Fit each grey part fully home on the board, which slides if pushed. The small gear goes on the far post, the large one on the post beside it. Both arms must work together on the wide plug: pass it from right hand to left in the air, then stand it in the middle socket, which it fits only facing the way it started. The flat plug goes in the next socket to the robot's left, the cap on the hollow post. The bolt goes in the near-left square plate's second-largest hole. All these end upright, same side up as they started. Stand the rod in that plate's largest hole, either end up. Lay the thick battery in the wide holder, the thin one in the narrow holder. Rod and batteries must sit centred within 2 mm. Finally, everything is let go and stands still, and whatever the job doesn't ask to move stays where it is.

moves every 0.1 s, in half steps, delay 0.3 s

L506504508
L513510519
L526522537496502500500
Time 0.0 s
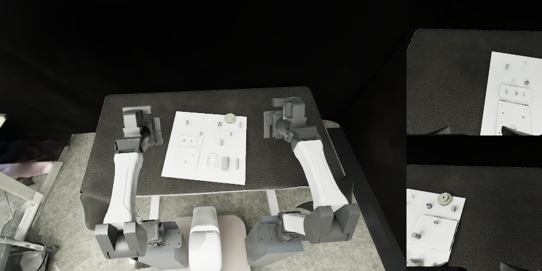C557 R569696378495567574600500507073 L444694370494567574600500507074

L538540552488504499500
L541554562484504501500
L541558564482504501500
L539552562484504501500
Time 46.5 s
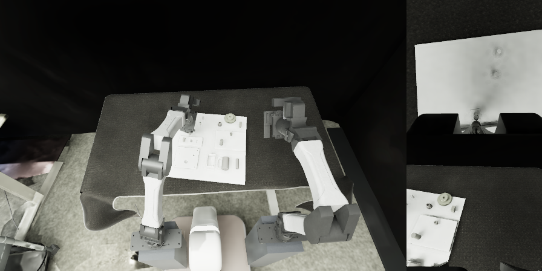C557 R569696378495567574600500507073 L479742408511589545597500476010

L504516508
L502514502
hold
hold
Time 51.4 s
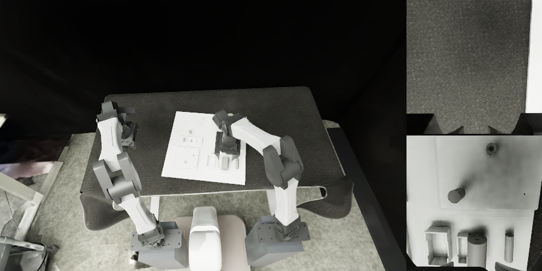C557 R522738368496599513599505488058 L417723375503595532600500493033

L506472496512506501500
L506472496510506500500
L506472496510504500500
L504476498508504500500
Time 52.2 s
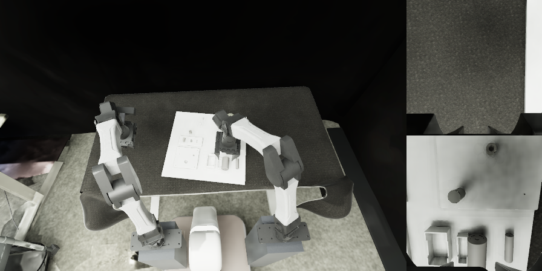C557 R522738368496599513599505488058 L417720375503593537600500491033

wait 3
R500506500498502498500
R498510498
R498518496494502498500
R498522494494502496500
R498516496
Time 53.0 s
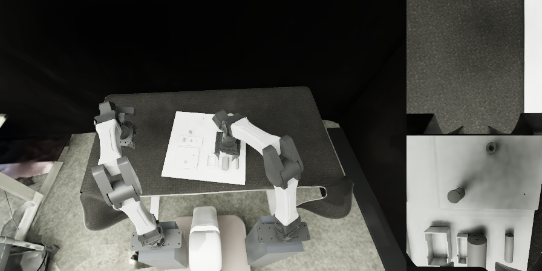C557 R522739368496599513599505488058 L417720375503593537600500490033

R498514496496502498500
R498512496496500498500
R500514496
R498510496
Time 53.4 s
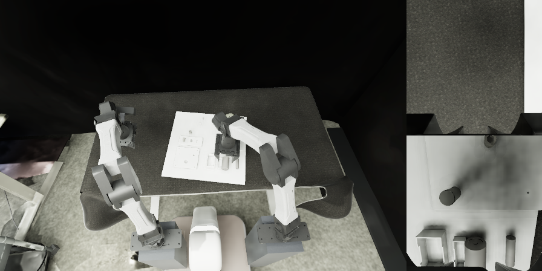C557 R522742367498600509599503487058 L417720375503593537600500490033

R500510496496500498500
R500514492494500496500
R500514494
R500508494
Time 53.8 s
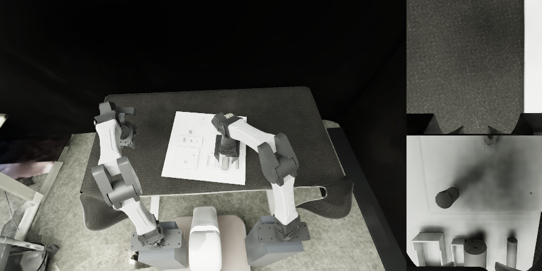C557 R522744367499600508599502486058 L417720375503593537600500490033

R498502496
hold
hold
hold
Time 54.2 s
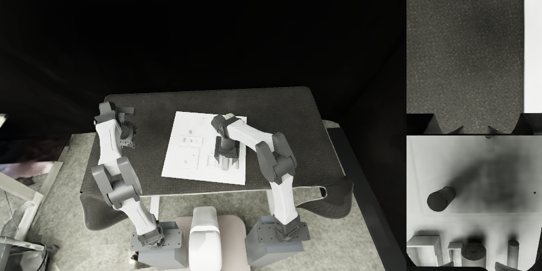C557 R522746367501600506599500486058 L417720375503593537600500490033

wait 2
R500500498498500500460
R502500498498500500460
R502498498500500500460
R500498498498500500471
R500498498498500500472
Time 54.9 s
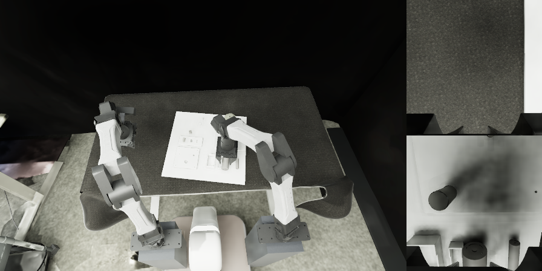C557 R522746366501600506599500486030 L417720375503593537600500490033

R500498498500500500472
R498488504502500502490
R496478506506500504490
R488456507504500504490
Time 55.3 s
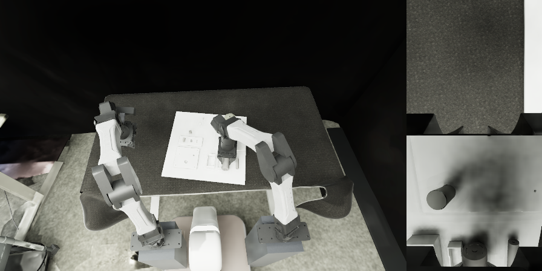C557 R522746366501600505599500486030 L417720375503593537600500490033

R479434511504500506490
R449426526502498510490
R426434537501498512490
R422456532498498510490
R449480518496500506490
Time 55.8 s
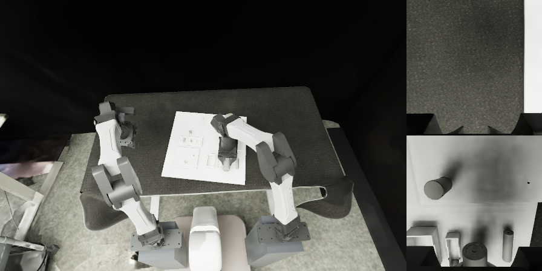C557 R522742364502600501599498486030 L417720375503593537600500490033

R459496516496500506490
R463496518498502506490
R461498520500500506490
R461496516
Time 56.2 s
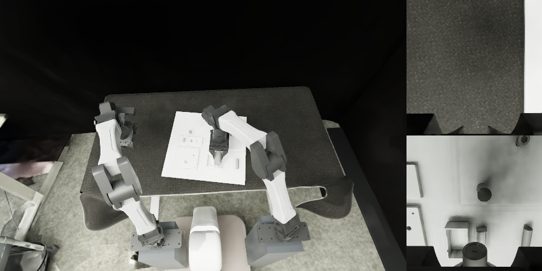C557 R512736368499600499599501488030 L417720375504593537600500490033

R467496513500500504490
R475492511
R481498511
R485502511
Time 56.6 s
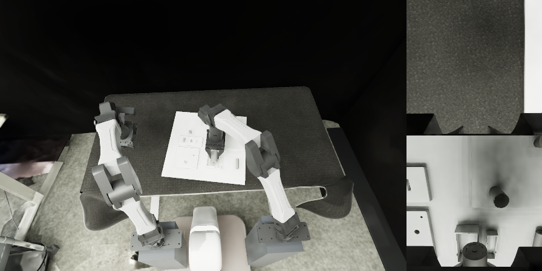C557 R508738370498600496599501488030 L417720375504593537600500490033

R485506511
R486508509
R485504511
R490500510
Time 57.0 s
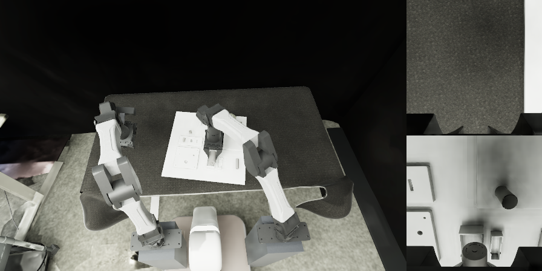C557 R507739370498600494599501487030 L417720375504593537600500490033

R490498510
R492498510
R492496510
R492498510
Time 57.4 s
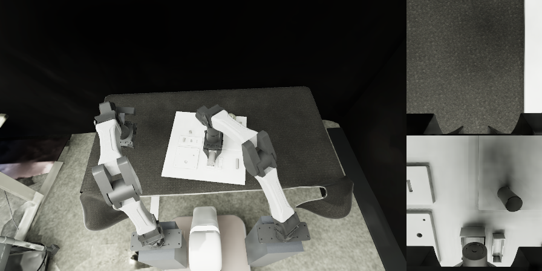C557 R506740370498600494599501487030 L417720375504593537600500490033

R492496508
R492496508
R494496506
R496496504
hold
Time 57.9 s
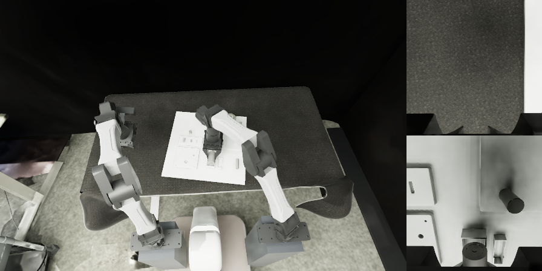C557 R506740370498600495599502487030 L417720375504593537600500490033

hold
hold
hold
hold
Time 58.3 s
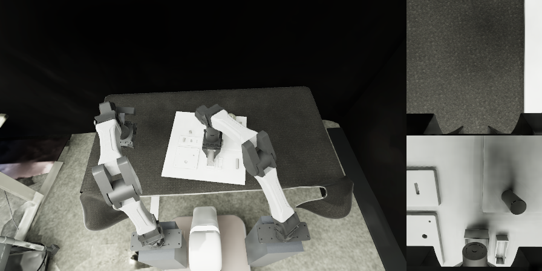C557 R505739371497600496599503487030 L417720375504593537600500490033

R502506498
R500510496498502500490
R502516494496502498490
R506520490492502496490
R506524490492500496490
R506522490492500496490
R506516492494500496490
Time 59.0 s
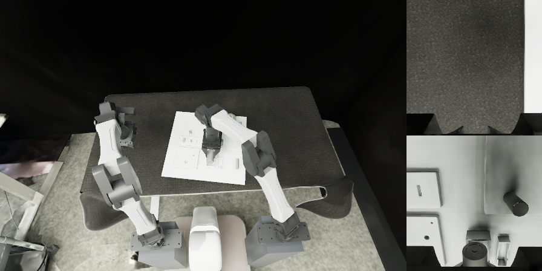C557 R504740372496600497599503487030 L417720375504593537600500490033

R506512492
R506510492
R506510492
R506510492
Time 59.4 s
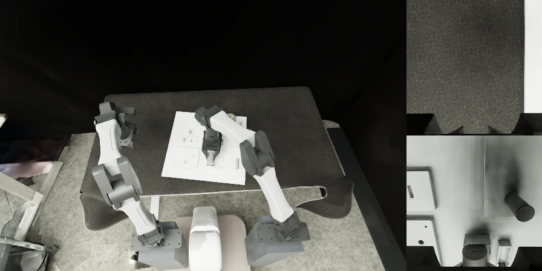C557 R504742371498600494599502487030 L417720375504593537600500490033

R506510492
R506510492
R506510492
R506510492
R506508494
R504506496
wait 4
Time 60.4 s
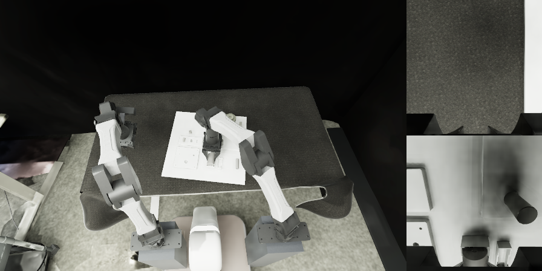C557 R505744370499600493599500486030 L417720375504593537600500490033

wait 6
R502498502
R504500506502502500490
R502502508506502500490
R504504510508502498490
R502500510514502499490
R502500510522502497490
R502500508524502497490
R502500506524502493490
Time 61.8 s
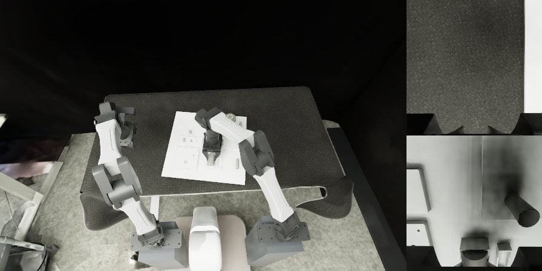C557 R505745370499600493599500486030 L417720375504593537600500490033

R502500506516502495490
R502500506512502495490
R500500504508500496490
R500500504506500496490
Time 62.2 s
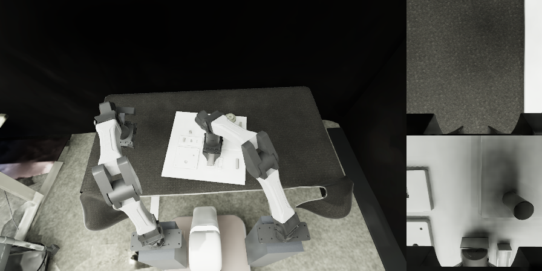C557 R505745370498600503599502486030 L417720375504593537600500490033

R502500506506500496490
R500500506506500496490
R500500504506500496490
R502500504
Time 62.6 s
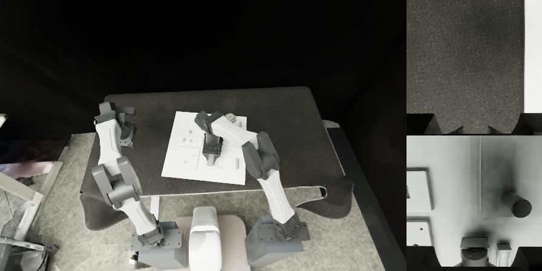C557 R505745370499600504599502486030 L417720375504593537600500490033

R502500504
R500500504
hold
hold
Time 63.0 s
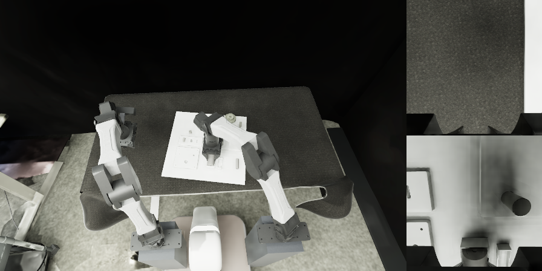C557 R505745370500600507599500486030 L417720375504593537600500490033

hold
R500500502500500500524
R500498502500500500524
R500498502500500500523
R490500504500500506500
R492488496498500506500
R494478494498500506500
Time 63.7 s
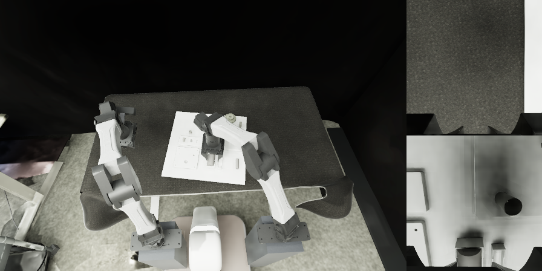C557 R507745371503600508599498486050 L417720375504593537600500490033

R494456498504500508500
R492434500508500510500
R510418500509498512500
R524404503511498513500
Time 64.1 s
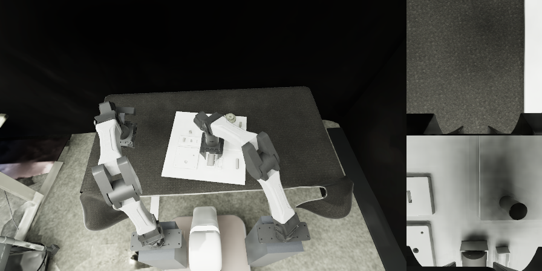C557 R506745372501600509599500486052 L417720375504593537600500490033

R554418502510496510500
R580446498506492504500
R590472496502492500500
R590488496502488500495
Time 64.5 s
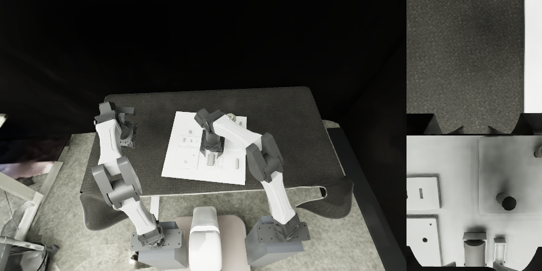C557 R506738372498599513599504486052 L417720375504593537600500490033

R582490494504486502495
R574486491504486502500
R552480494504488502500
R540484496504488504490
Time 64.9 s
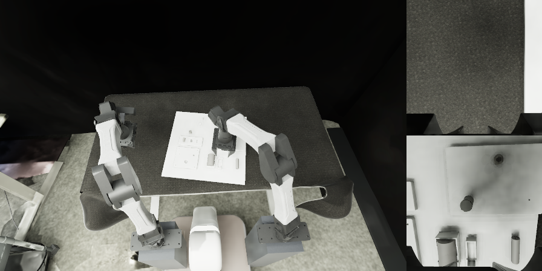C557 R520737371498599513599503486047 L417720375504593537600500490033

R534490496504490504490
R534492492504490504495
R532490495504492504500
R526486497504494504500
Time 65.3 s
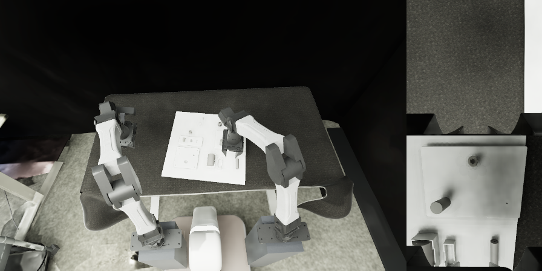C557 R529738370498599513599503490032 L417720375504593537600500490033

R518482499504494504500
R514484497504494504500
R512488497504496504500
R514490497504496504500
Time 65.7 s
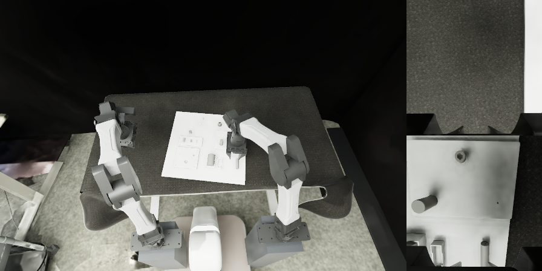C557 R532740369498599513600503491036 L417720375504593537600500490033

R514490497504496504500
R512484499504496504500
R508480500504496504500
R506476502504496504500
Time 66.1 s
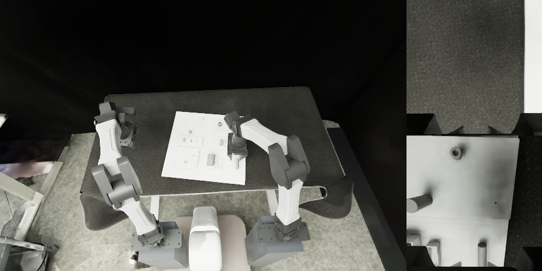C557 R534743369498599513600503491036 L417720375504593537600500490033

R506476502504496504500
R506476502504498504500
R506476502506498504500
R504480502
R502488498
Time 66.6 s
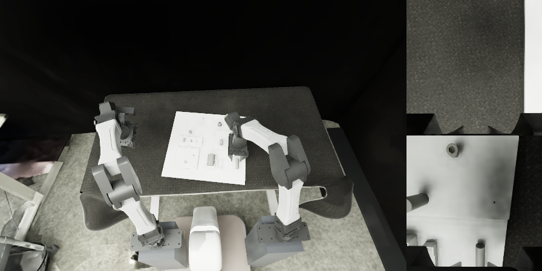C557 R534743369498599512600503492036 L417720375504593537600500490033

hold
R502504496
R502502496
R502502498
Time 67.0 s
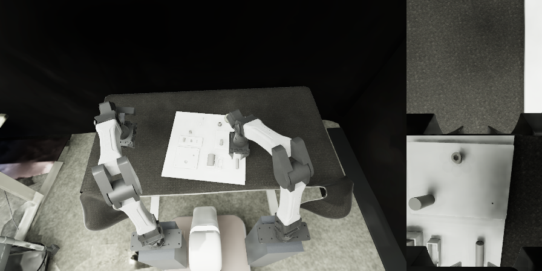C557 R534740369496599515600505493036 L417720375504593537600500490033

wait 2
R504506498496500498500
R504510496494502498500
R506520496492502498500
R504530496490502496500
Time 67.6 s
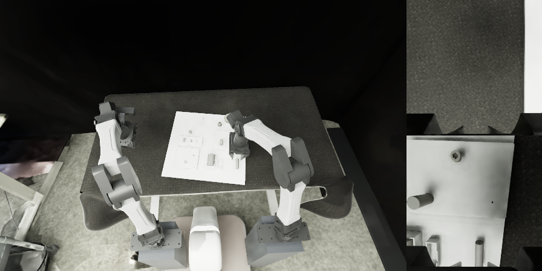C557 R535740369496599515600505493036 L417720375504593537600500490033

R502530496490502496500
R502536492488500495500
R502538492488500495500
R502540492488500493500
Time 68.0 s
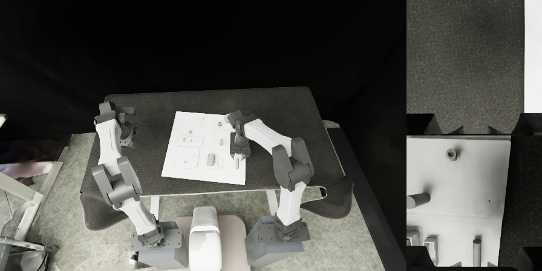C557 R535741368497599513600504492036 L417720375504593537600500490033

R502536492488500495500
R502538492488500493500
R502538492488500493500
R502536492488500495500
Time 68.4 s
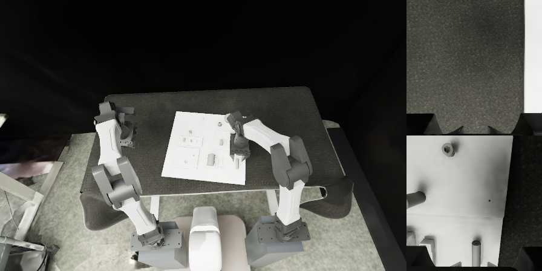C557 R536742368498599511600503492036 L417720375504593537600500490033

R502534494490500496500
R502530494490500496500
R502528494492500496500
R502526496492500496500
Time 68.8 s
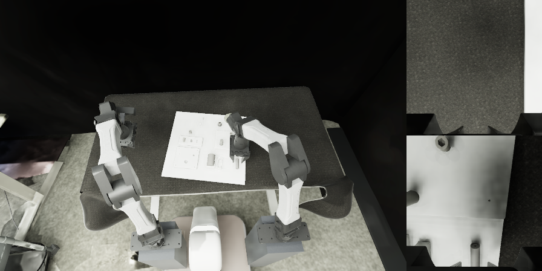C557 R536745367499600509600502492036 L417720375504593537600500490033

R502524496492500496500
R502524496492500496500
R502524496492500496500
R500518498
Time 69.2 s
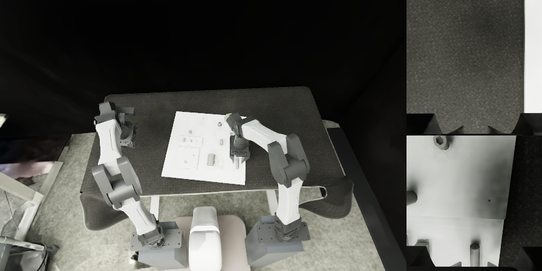C557 R536745367499600508600502492036 L417720375504593537600500490033

R498508502
R498500504
R498498506
R498498506
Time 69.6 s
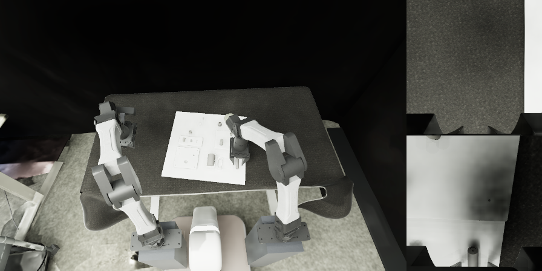C557 R536748366501600504600500492036 L417720375504593537600500490033

R498498506
R498496506
R498496506
R498496504
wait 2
R498498502502502502464
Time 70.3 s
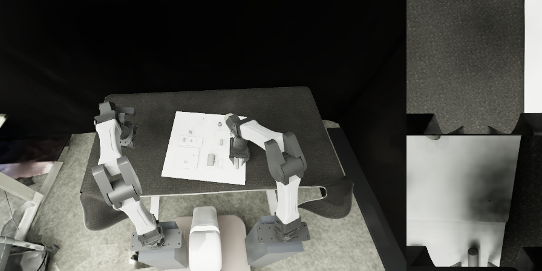C557 R536748366501600504600500492036 L417720375504593537600500490033

R500498502502502502464
R500498502502500500480
R498498502502500500489
R500498502502500500489
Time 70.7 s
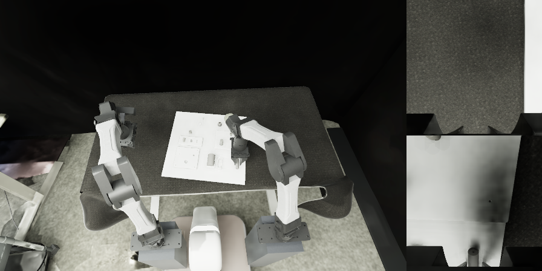C557 R536748366501600504600500492016 L417720375504593537600500490033

R500498502502500502489
R498488504504500502490
R498476504506500502490
R486454505504502504490
R474432505502502506490
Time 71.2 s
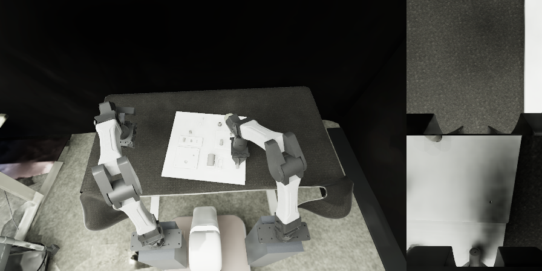C557 R536748367501600504600500492012 L417720375504593537600500490033

R445432511500504508490
R424446508496504510490
R414466500492504508490
R438494491488504505490
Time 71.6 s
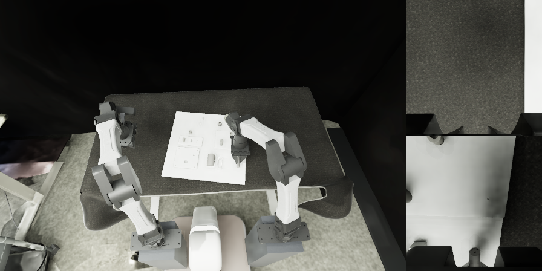C557 R535742368501600503600499490012 L417720375504593537600500490033

R453512488486504503490
R458514490486504501490
R456512492488504501490
R456512490490502502490
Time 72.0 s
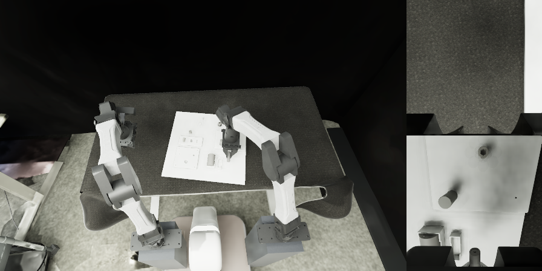C557 R525736369497600502599503490012 L417720375504593537600500490033

R463510488492502502490
R472508491492502502490
R478512491492502502490
R480518491494500500490
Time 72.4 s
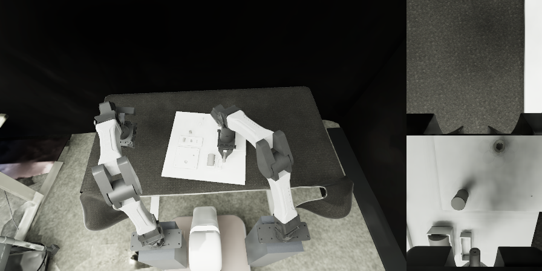C557 R520737369497600499599503488012 L417720375504593537600500490033

R480522489494500500490
R479522487494498500490
R482518489
R484514491
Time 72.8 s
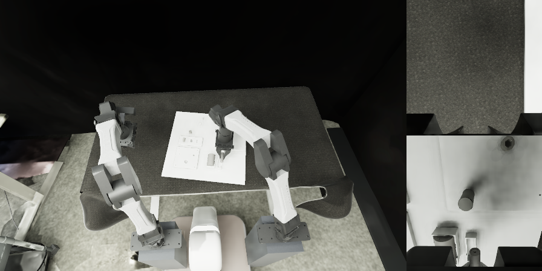C557 R517739369497600497599503487012 L417720375504593537600500490033

R488512493
R488512493
R488512493
R488512493
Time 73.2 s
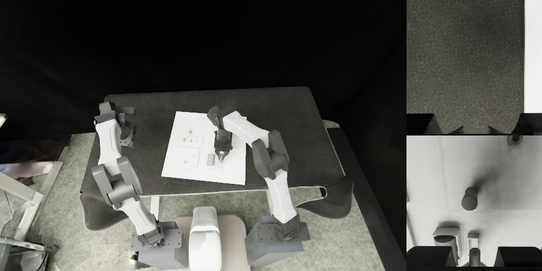C557 R517739369497600496599503487012 L417720375504593537600500490033

R490508494
R492504496
hold
hold
hold
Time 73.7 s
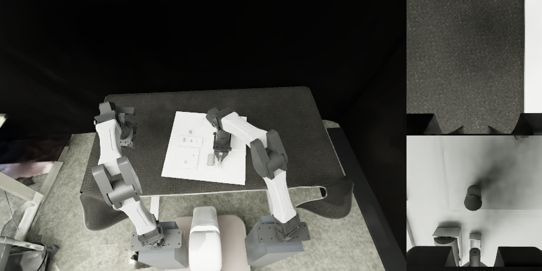C557 R515741368497600495599503488012 L417720375504593537600500490033

hold
R500504500
R500510500498500498490
R502516498
R504518496494502496490
R504514496
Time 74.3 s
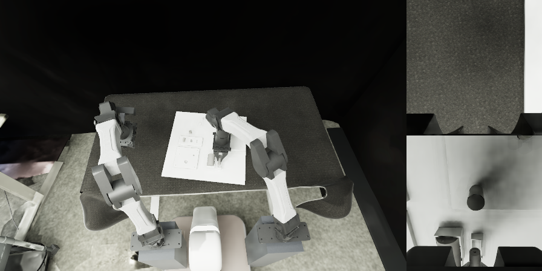C557 R515741368496600495599503488012 L417720375504593537600500490033

R504512494
R504510494496500498490
R504510494
R504512494494500498490
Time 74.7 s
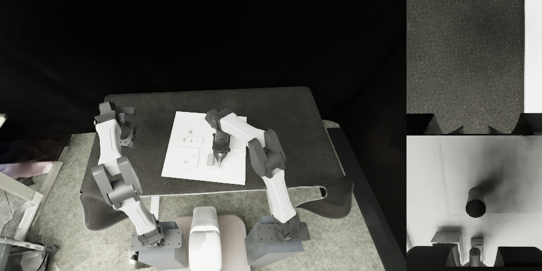C557 R515744368497600493599502487012 L417720375504593537600500490033

R504510494
R504506496
R504502496
R504502496
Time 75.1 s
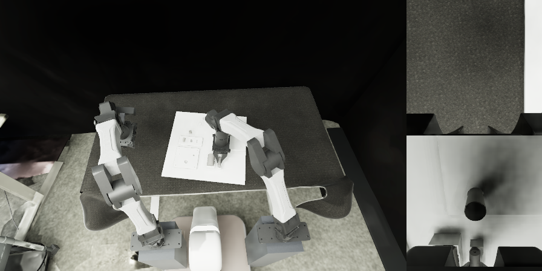C557 R515745367498600492599501487012 L417720375504593537600500490033

R504504496
R504504496
R504502496
R504502496
R502504498
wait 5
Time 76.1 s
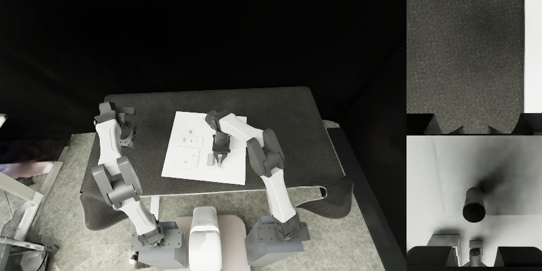C557 R515745367498600491599500487012 L417720375504593537600500490033

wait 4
R502500502502498500490
R502502506
R502504508506498498490
R502506510508496498490
R504508510516498497490
R504508508522498497490
R502502504524498497490
R502502502524498493490
